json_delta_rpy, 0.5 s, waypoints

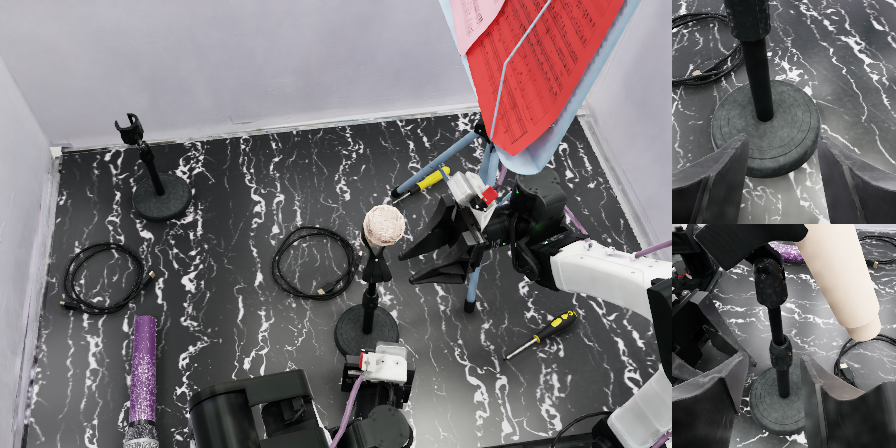R 277 -41 208, -16 99 -2, 99 16 -3, 36. L 204 17 69, 97 -24 -8, -24 -97 -2, 49. Camera -176 141 991, 56 -8 -82, -14 -99 1

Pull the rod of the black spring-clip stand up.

{"left": {"position": {"x": -0.2, "y": 6.3, "z": -4.1}, "rotation": {"roll": 0.2, "pitch": 0.1, "yaw": 1.1}, "grip": 0.56}}
